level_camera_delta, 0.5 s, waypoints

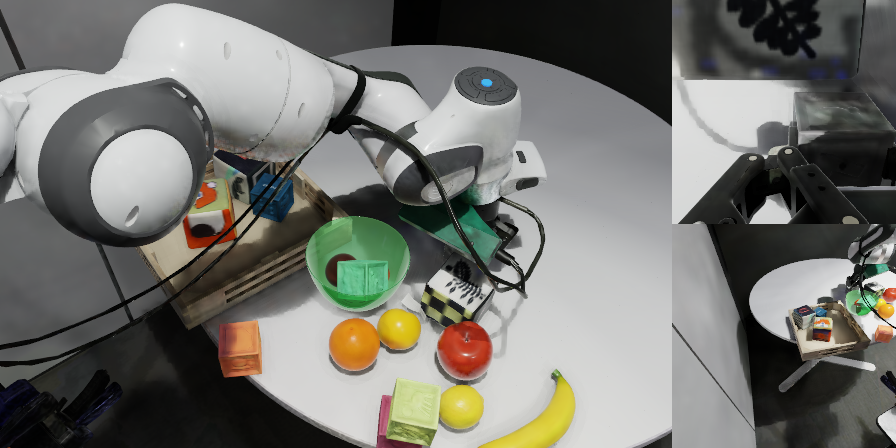R 210 716 634, 13 98 17, -78 -1 63, 52. Camera 746, 0 73 69, 100 0 0

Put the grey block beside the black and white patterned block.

R500498499499500499461
